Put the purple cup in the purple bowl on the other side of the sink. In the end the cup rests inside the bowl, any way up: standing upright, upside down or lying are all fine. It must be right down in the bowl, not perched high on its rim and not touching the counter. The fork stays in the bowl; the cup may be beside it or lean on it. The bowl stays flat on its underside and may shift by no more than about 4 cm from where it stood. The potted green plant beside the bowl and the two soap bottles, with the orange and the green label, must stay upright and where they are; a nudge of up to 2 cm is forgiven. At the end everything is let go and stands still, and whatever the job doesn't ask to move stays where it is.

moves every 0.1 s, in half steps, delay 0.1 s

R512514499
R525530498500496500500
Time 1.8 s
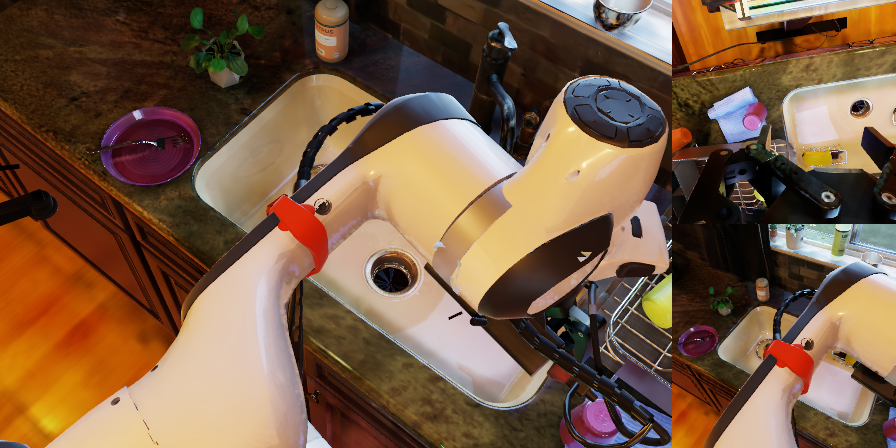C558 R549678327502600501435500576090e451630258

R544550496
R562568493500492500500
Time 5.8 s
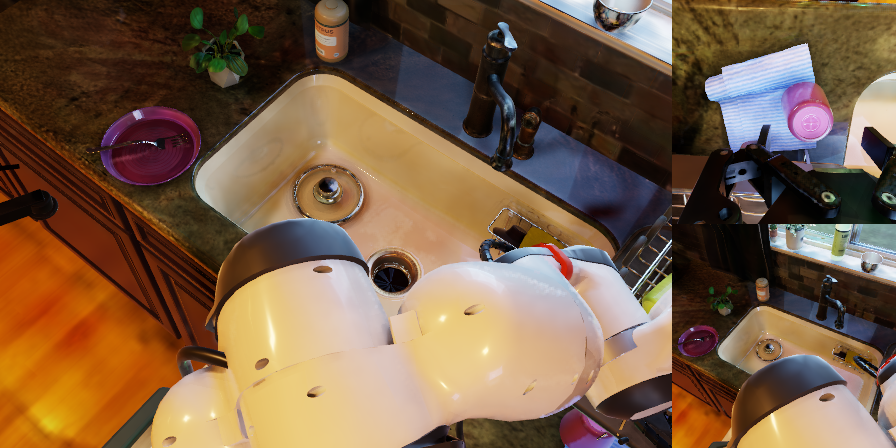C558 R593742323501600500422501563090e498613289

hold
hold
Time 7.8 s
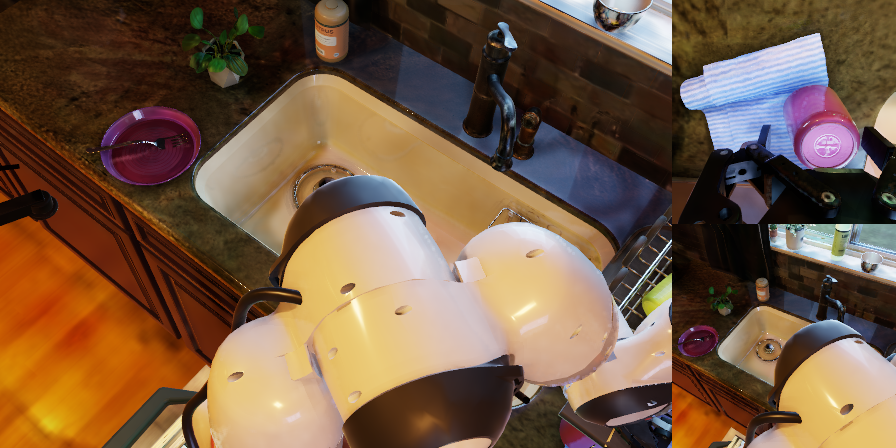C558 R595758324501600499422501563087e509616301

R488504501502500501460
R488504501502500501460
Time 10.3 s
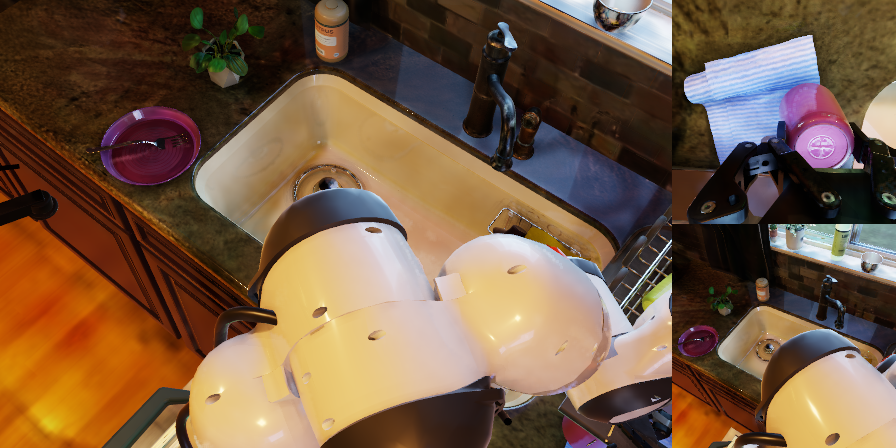C558 R593748325501600501421500561062e502614293

R476354509
R457380522
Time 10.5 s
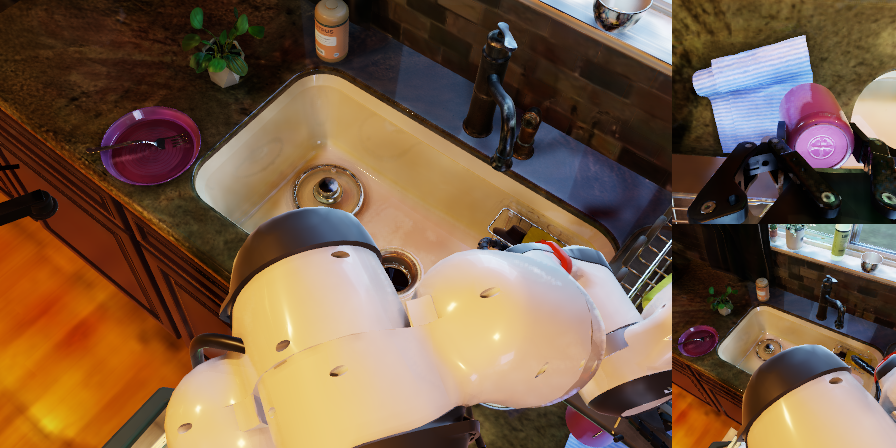C558 R592739327500600502421499561062e496613288

R439408534
R431438537496506500490
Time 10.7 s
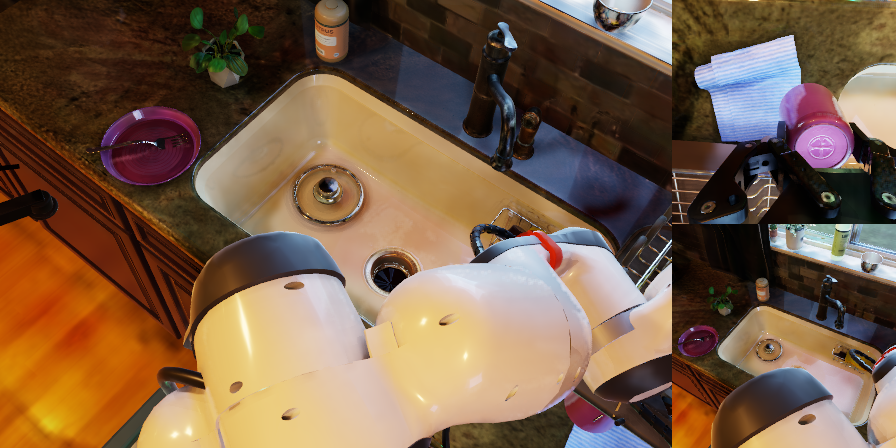C558 R589734330501600502421499561062e492613285

R421464539496506500490
R419478538496504500490
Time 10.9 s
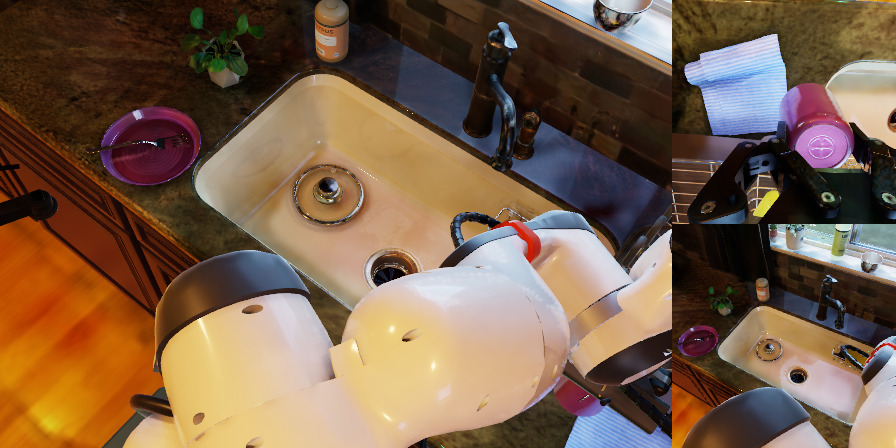C558 R582731335500600503421499561062e488613282

R418484540494504499490
R417486542494504499490
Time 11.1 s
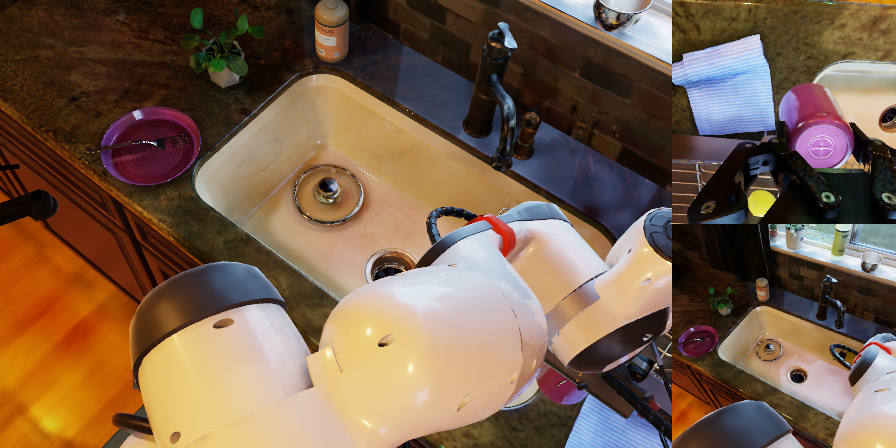C558 R576731339500600502420498561062e485613280

R417486542494506499490
R419486542495506498490
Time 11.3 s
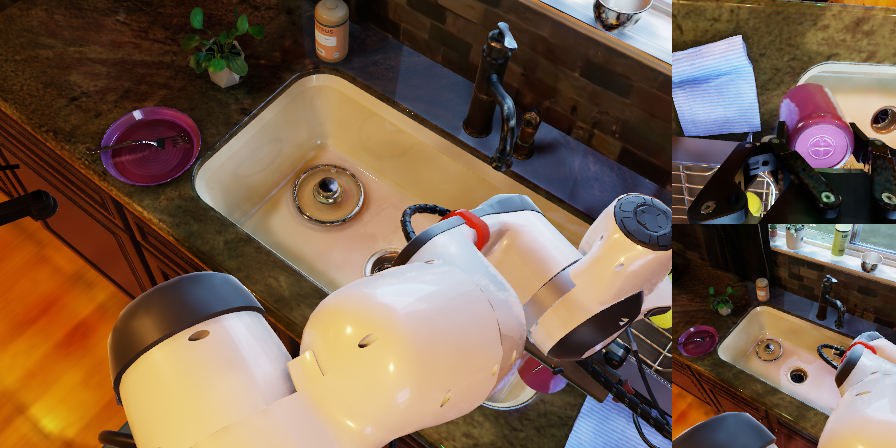C558 R572732342500600502420499560062e484614279

R419486542496506498490
R418486544496506498490
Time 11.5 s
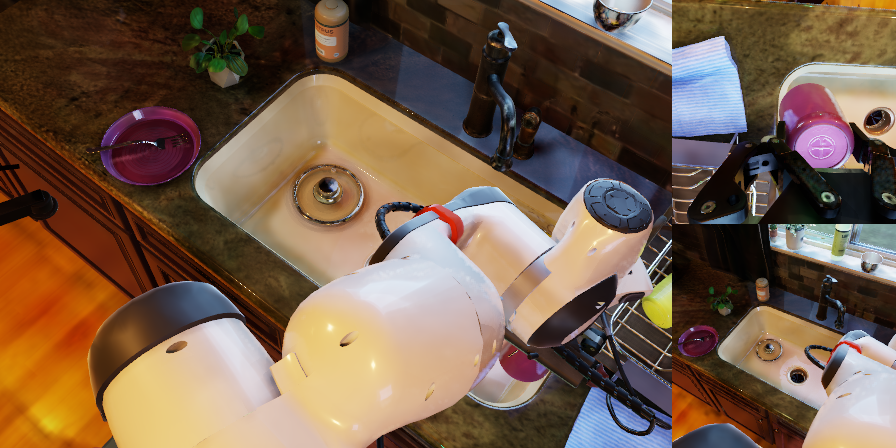C558 R566732346500600501420500560062e482614278

R418486544498506499490
R418486546498508499490
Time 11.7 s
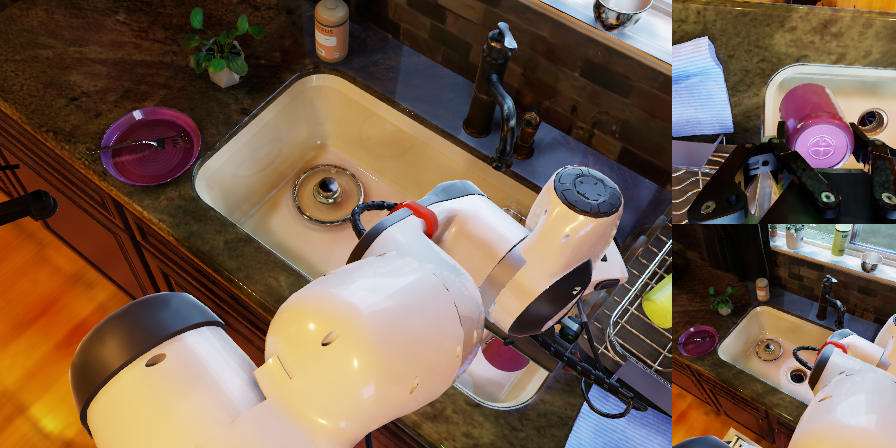C558 R558732352501600501420500560062e480614277

R419486549497508501490
R421488548497508501490
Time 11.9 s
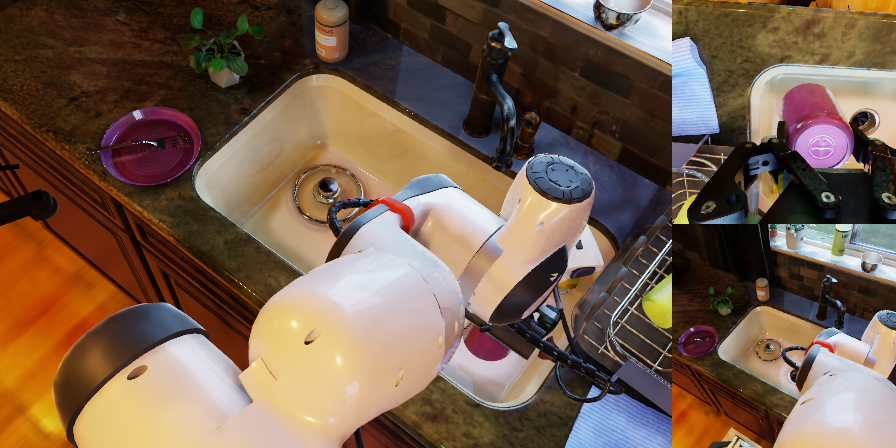C558 R554733355500600501420500560062e479614276

R420488549497506501490
R420488549498506499490
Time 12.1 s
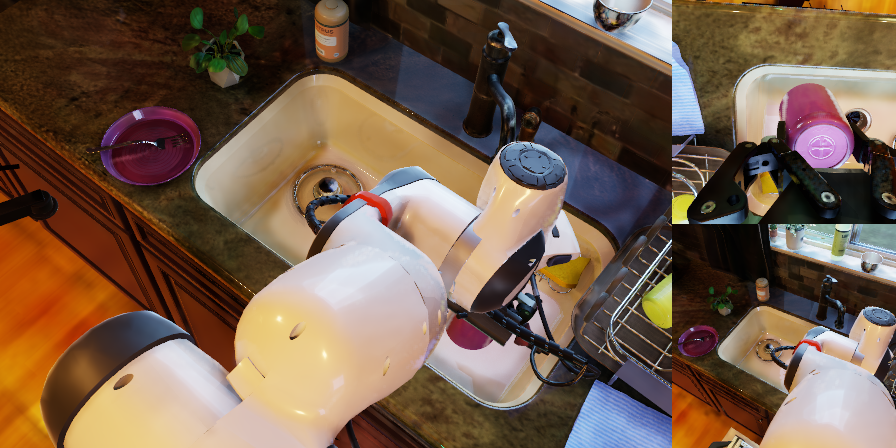C558 R546733360500600501420499560062e479615276

R420488549498506499490
R420488549498508499490
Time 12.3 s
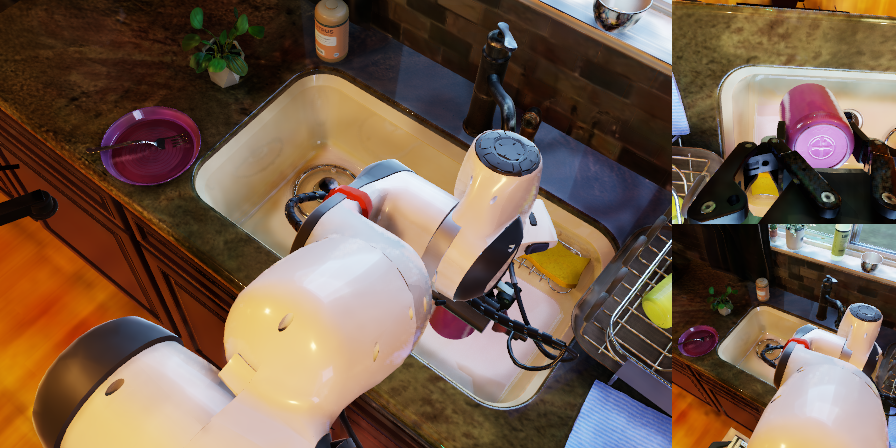C558 R540733364500600501420499560062e478615276

R422488550498508499490
R424490551498508499490
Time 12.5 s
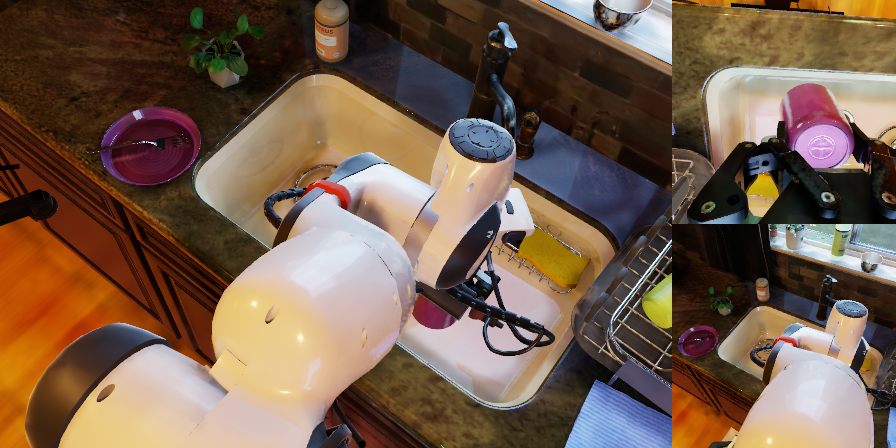C558 R535733367500600501420499560062e478615276

R425490554498506499490
R424492556498506499490
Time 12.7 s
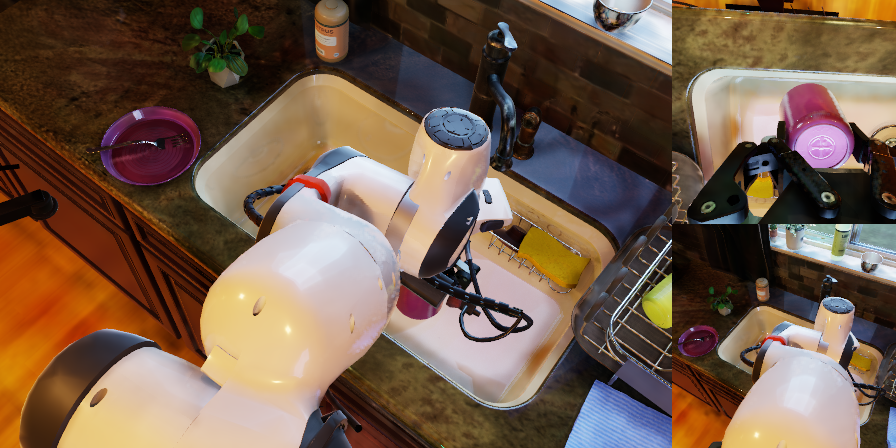C558 R529733371500600501420499560062e478615276

R427494559498506499490
R427496564498506499490
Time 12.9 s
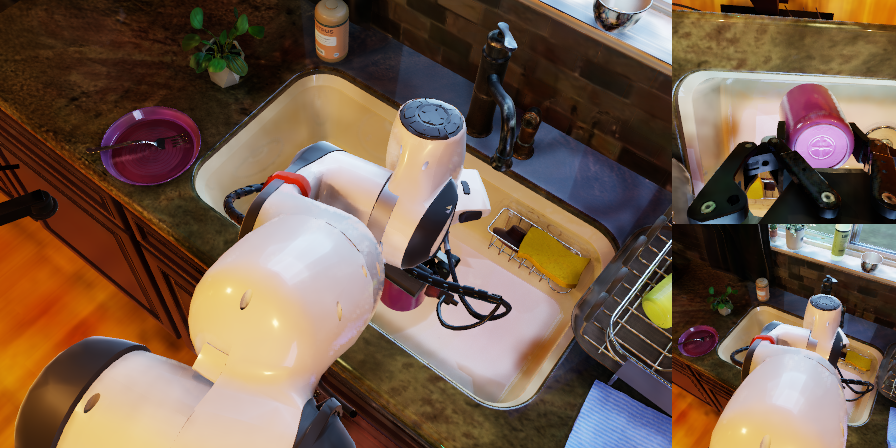C558 R521733375500600501420499560062e478615276

R429496569498506499490
R430496571498506499490
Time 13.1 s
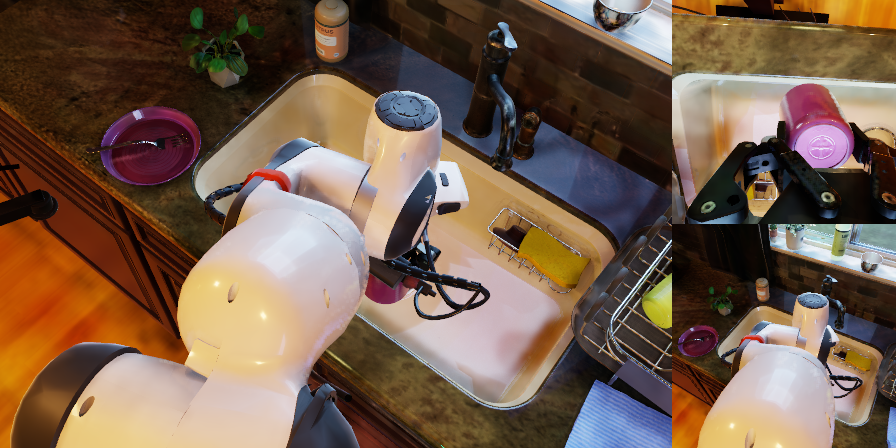C558 R516734378500600501420499560062e478614278

R430496576498506499490
R428498577498508499490
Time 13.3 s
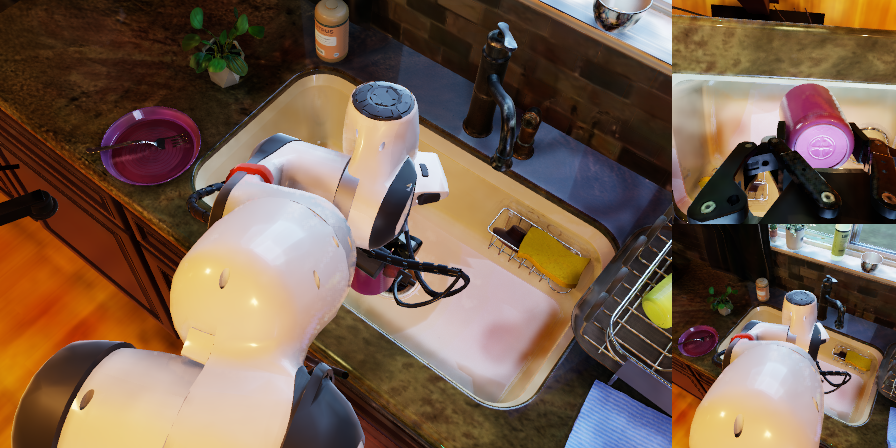C558 R510734382501600501420500560062e478614280

R427498579497508501490
R424500580497506501490
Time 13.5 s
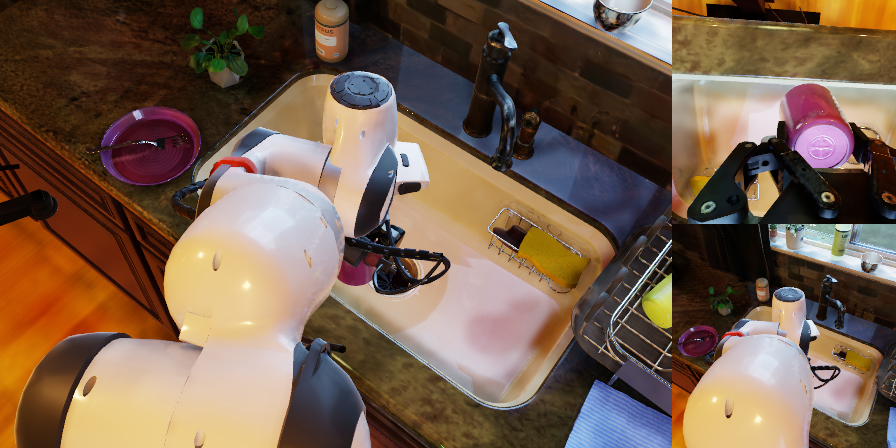C558 R504734387501600501420500560062e479613283

R424500580497506501490
R424500580497506501490
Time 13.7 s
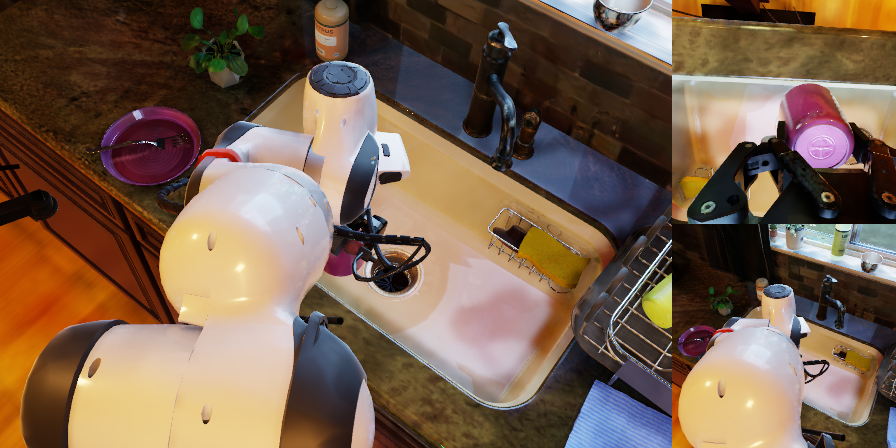C558 R499734391501600501420500560062e480613286

R422500581497506501490
R420500580497506501490
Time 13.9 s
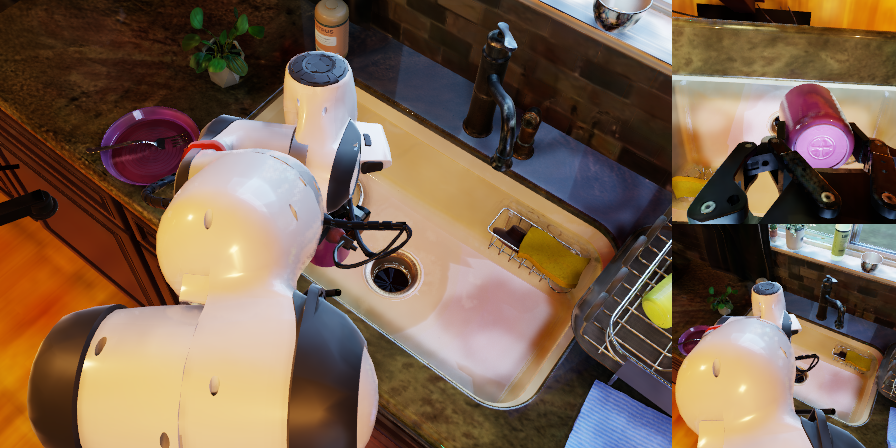C558 R495735394501600501420500560062e480613289

R420500580497506501490
R422500581497506501490
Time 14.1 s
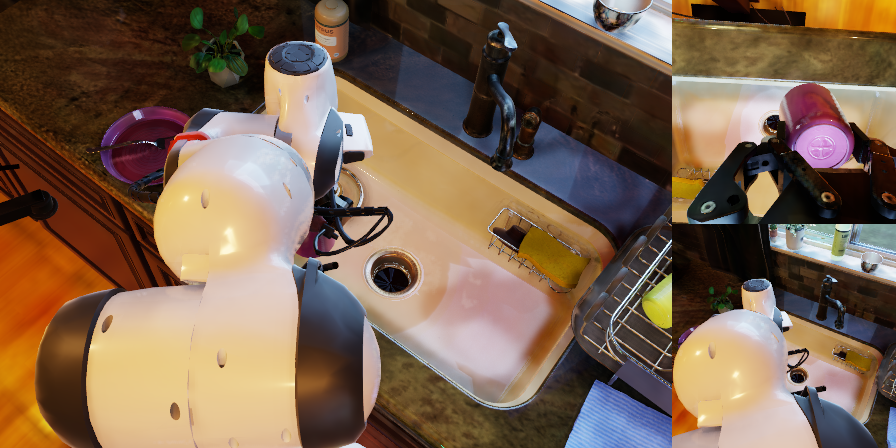C558 R487735399501600501420500560062e481613294

R421500583497506501490
R423500582498506499490
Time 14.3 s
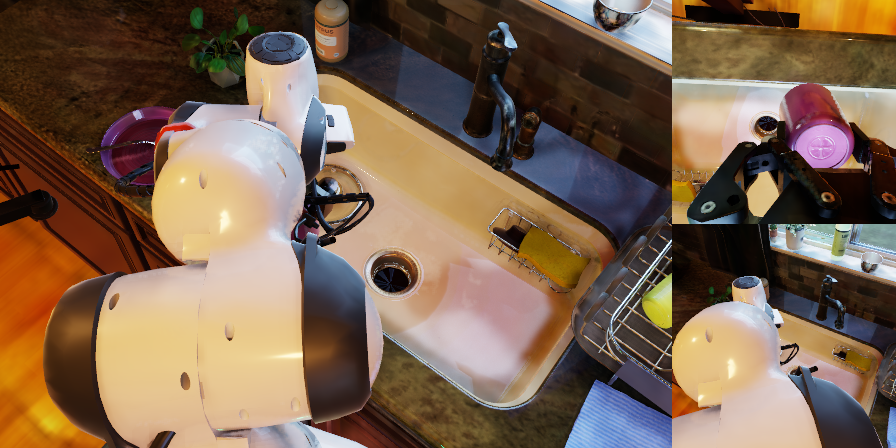C558 R482735403500600501421499561062e481613297

R425502582498506499490
R423502582496506498490
